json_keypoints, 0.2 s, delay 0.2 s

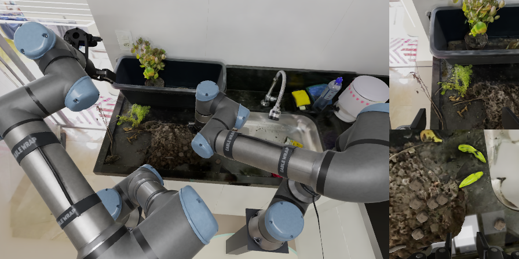R 344 -17 148, 0 0 -100, -17 -99 0, 33. L 372 359 443, 50 2 -86, -2 -100 -3, 88. Camera -159 -3 993, 54 3 -84, 7 -100 1
{"right": {"points": [343.9, -16.9, 268.0, 348.6, 8.9, 148.0, 339.6, -42.9, 148.0]}, "left": {"points": [311.6, 356.4, 546.4, 371.0, 304.8, 441.1, 372.9, 412.3, 444.4]}}

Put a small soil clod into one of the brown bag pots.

{"right": {"points": [347.0, 67.9, 195.5, 351.7, 93.9, 75.5, 342.6, 41.8, 75.5]}}
